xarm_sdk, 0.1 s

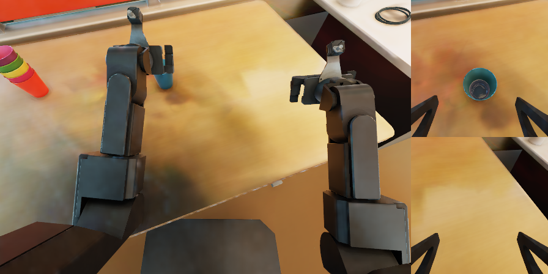R 604 -271 134, 84 -8 -54, -1 -99 14, 99. L 669 184 159, 82 -1 -57, 0 -100 1, 99. Base. Camera 217 25 508, 49 0 -87, 1 -100 0
right.set_servo_cartesian([604.4, -270.7, 133.8, 165.4, -56.2, 11.7])
right.set_gripper_position(842)
left.set_servo_cartesian([669.1, 183.7, 159.0, 179.0, -54.9, 0.7])
left.set_gripper_position(838)
base.move(0.0, 0.0, 0.0)

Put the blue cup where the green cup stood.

right.set_servo_cartesian([604.4, -270.7, 133.8, 165.4, -56.1, 11.6])
left.set_servo_cartesian([667.6, 183.8, 158.2, 179.0, -54.9, 0.7])
left.set_gripper_position(849)
